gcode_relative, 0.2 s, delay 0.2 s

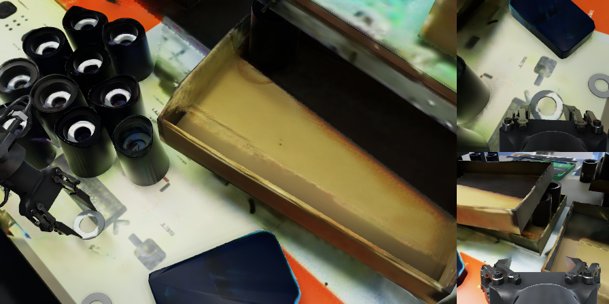R 405 -447 184, 73 31 -61, 37 -93 -3, 89. L 262 160 66, 16 -50 -85, -94 -34 2, 54. Camera 199 -221 816, 39 31 -87, 63 -78 0

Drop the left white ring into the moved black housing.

T2 G91 G1 X35.8 Y13.7 Z27.4 A0.0 B0.0 C0.0 S48.5
